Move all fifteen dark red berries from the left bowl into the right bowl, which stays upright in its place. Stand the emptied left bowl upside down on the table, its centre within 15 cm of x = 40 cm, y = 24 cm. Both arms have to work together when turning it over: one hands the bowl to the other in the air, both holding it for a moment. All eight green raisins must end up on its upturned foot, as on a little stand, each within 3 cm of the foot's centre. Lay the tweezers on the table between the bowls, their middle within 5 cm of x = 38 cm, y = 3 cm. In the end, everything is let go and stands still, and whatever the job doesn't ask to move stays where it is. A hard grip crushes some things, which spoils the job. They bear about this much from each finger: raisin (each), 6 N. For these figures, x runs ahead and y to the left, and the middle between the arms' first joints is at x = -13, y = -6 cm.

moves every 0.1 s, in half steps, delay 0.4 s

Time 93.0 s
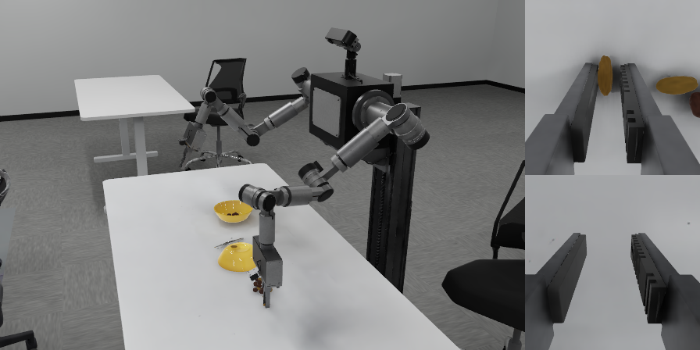C520 R415685768461591486466500594025e489663803 L504720571500600500474500597010e546653626

L500488500
L500476500
L500458500
L498444500
L498466500
L498492500
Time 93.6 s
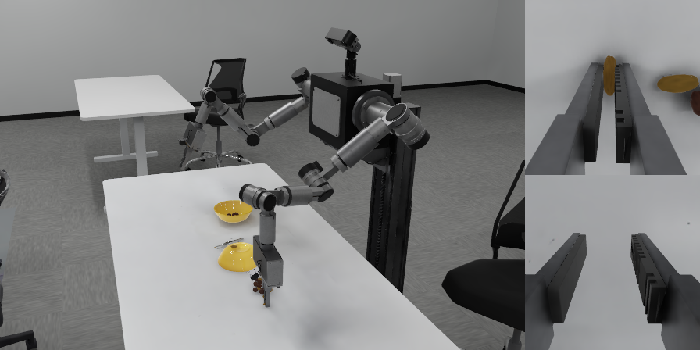C520 R415685768461591486466500594025e489663803 L505720571500600500474500597006e546653626

hold
hold
hold
L493500513500508498500e500502508
L474496554498532498500e499504528
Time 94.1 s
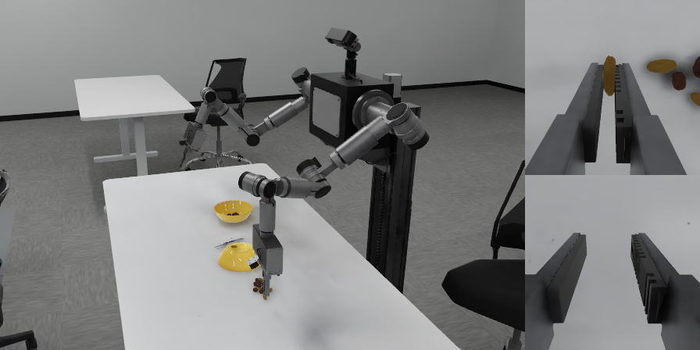C520 R415685768461591486466500594025e489663803 L504711571499600500474500597006e544650627

L451490609498560498500e500510557
L438484655501580496500e500508577
L440476678502588498500e501502584
L446468693502592500500e504500588
L460464682504582501500e505494582
L475466646504564503500e504492564
L487476593502540502500e505494540
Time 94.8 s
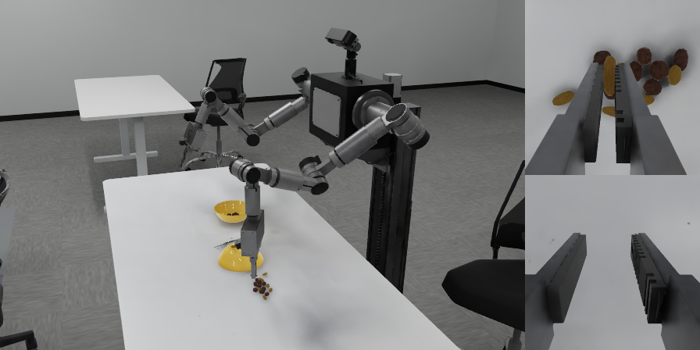C520 R415685768461591486466500594025e489663803 L493708596501600498523501597006e544651638

L495492536500516500500e501496514
L499498506
hold
hold
hold
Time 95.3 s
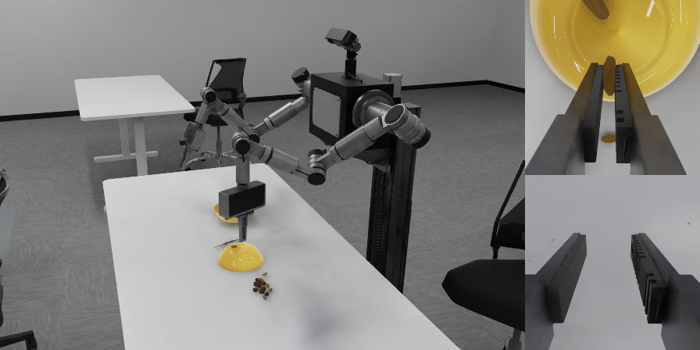C520 R415685768461591486466500594025e489663803 L485700633499600500573501569006e545650655

L502512498
L504524499
L508528501
L506526501e513526484
L506522501e512524480
L504516499
L500510500
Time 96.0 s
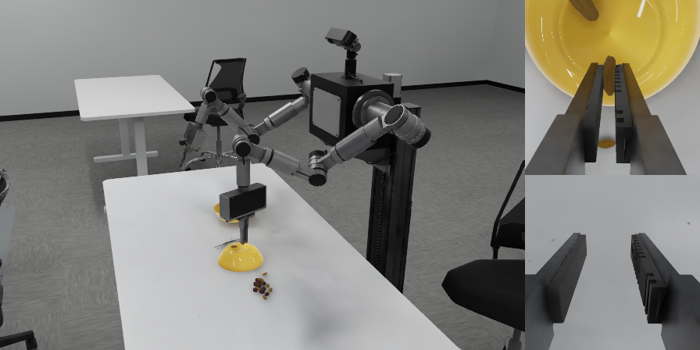C520 R415685768461591486466500594025e489663803 L486703633500600500573500568006e546652655

L500506500500500500505
L500502500502500500505
hold
hold
hold
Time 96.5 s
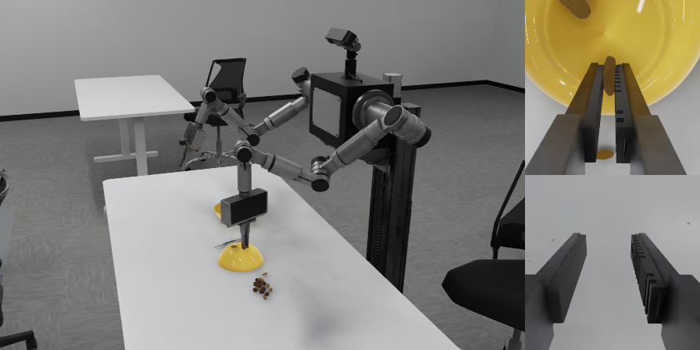C520 R415685768461591486466500594025e489663803 L487707633500600500574500568007e548655653

hold
L500488500
L500476500
L500456500500500500525e489492484
L500440500500500500525e484486479
L500462498498500500516
L498488500
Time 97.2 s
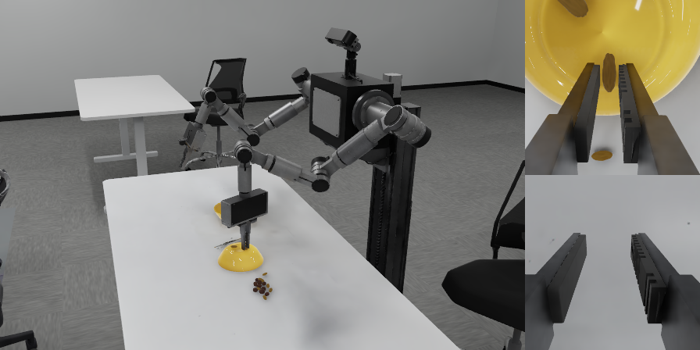C520 R415685768461591486466500594025e489663803 L487707633500600500573500568010e547655653

hold
hold
hold
hold
L502506488500502500500e504506491
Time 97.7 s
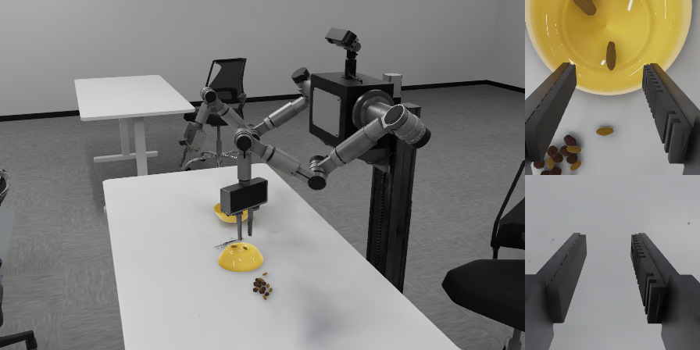C520 R415685768461591486466500594025e489663803 L487698633500600500574500568035e545653649

L508522455502510500500e507518465
L518540416502520498500e514530434
L528548381500524498500e522536404
L536546360500530500500e532536386
L546540350500532500500e541530379
L552530353500530500500e546520384
L551518369500526502500e546510397
